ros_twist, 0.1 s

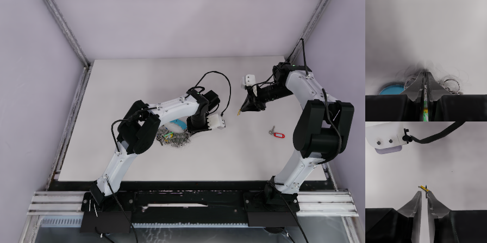R 351 -231 143, 7 79 -61, 100 -9 1, 3. L 299 -21 15, -2 -11 -99, -100 -8 2, 0. Camera -115 -1 853, 49 3 -87, 0 -100 -3

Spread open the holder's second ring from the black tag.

right_twist: {linear: {x: 0.000, y: 0.000, z: 0.000}, angular: {x: 0.00, y: 0.00, z: 0.00}}
right_gripper: {position: 0.000}
left_twist: {linear: {x: 0.012, y: -0.001, z: 0.053}, angular: {x: 0.00, y: 0.00, z: 0.00}}
left_gripper: {position: 0.000}
